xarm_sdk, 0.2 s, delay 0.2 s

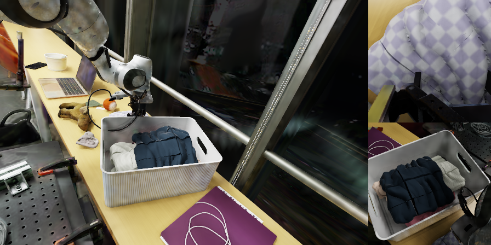R 650 294 25, -1 -3 -100, 78 63 -3, 79. Camera 292 -411 548, 60 63 -49, 78 -58 21
arm.set_servo_cartesian([650.1, 293.6, 25.1, -178.4, 0.8, 129.2])
arm.set_gripper_position(761)

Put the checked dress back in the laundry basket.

arm.set_servo_cartesian([655.5, 297.5, 11.6, -179.7, 0.0, 128.7])
arm.set_gripper_position(764)
